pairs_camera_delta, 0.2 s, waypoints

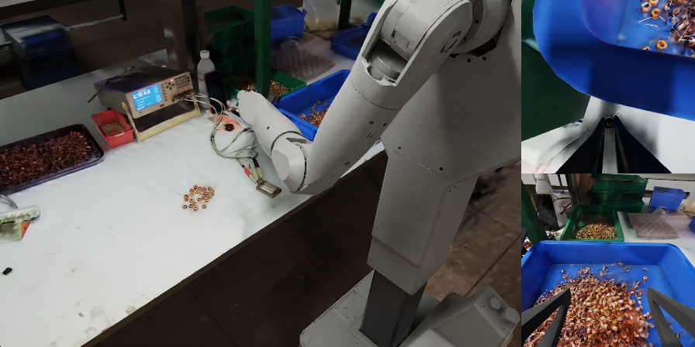R 316 -302 1489, -60 -13 79, 75 -44 50, 89. L 24 -154 1563, 28 33 90, 82 41 -40, 11. Camera 858, 0 -79 -62

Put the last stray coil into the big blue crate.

R: position x=+2 y=+3 z=+2 | L: position x=+0 y=-10 z=-17 rotation rx=-0.9 ry=+0.2 rz=-0.3 grip=-11
